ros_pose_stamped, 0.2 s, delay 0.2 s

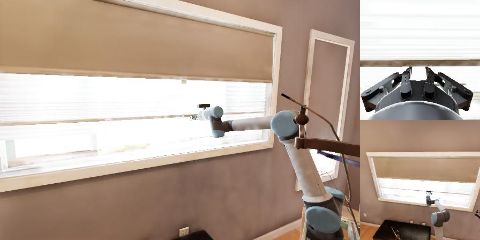R 810 -43 529, 86 -44 -26, -46 -89 0, 40. Camera 71 1122 698, 59 -79 -13, -80 -60 1
pose: {position: {x: 0.8101, y: -0.0427, z: 0.5290}, orientation: {x: 0.772, y: -0.187, z: 0.590, w: 0.144}}
gripper: {position: 0.0398}

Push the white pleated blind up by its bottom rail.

pose: {position: {x: 0.7497, y: -0.0115, z: 0.5129}, orientation: {x: 0.774, y: -0.188, z: 0.587, w: 0.143}}
gripper: {position: 0.0797}
